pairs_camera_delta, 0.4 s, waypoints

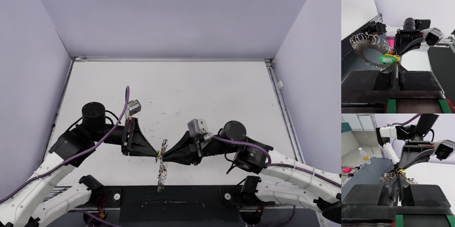R -11 124 640, -99 12 -11, -16 -84 52, 2. L -52 109 640, 98 15 12, 18 -46 -87, 2. Camera 946, 0 -52 -86

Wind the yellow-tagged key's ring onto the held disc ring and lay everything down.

R: position x=+3 y=+11 z=-4 rotation rx=+0.7 ry=-3.7 rz=-9.1 grip=-2 | L: position x=+5 y=+15 z=-2 rotation rx=+2.2 ry=+4.0 rz=+8.6 grip=-2
